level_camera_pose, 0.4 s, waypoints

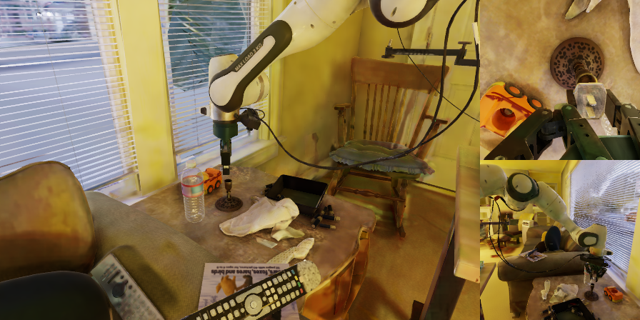R -50 415 872, -1 100 -1, 4 -1 -100, 34. Camera 544, -1 40 91, 100 1 0
R488604468499600499504499400034

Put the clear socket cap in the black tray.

R490602467501600500506500400000
